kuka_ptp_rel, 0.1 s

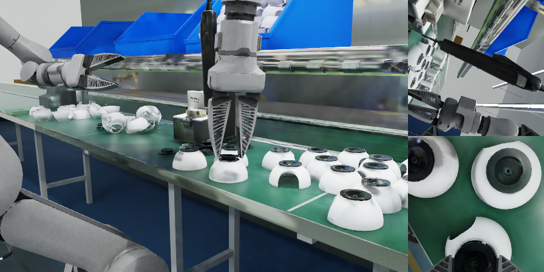R joints 33 -50 -137 -110 80 -59 20, 422 -249 56, -6 5 -100, 86 -50 -7, 38. L joints 26 76 99 -73 -131 71 -64, 430 188 201, 30 -95 5, 38 17 91, 69. Camera -73 -722 224, 66 73 -20, 74 -67 -1

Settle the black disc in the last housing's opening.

R: PTP_REL {A1 0.44, A2 -1.15, A3 -0.24, A4 -1.04, A5 -0.24, A6 0.35, A7 -0.67}
R: GRIP(33.7)
L: GRIP(69.8)
